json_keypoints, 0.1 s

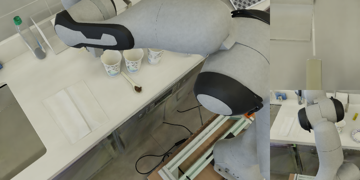R 669 220 178, 1 7 -100, 100 -4 0, 10. Camera 173 396 780, 34 -29 -89, -64 -77 1
{"arm": {"points": [668.2, 211.7, 298.0, 654.0, 220.9, 178.3, 683.7, 219.6, 178.4]}}

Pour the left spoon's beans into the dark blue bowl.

{"arm": {"points": [703.2, 196.9, 278.2, 687.0, 224.6, 161.8, 713.2, 227.5, 161.8]}}
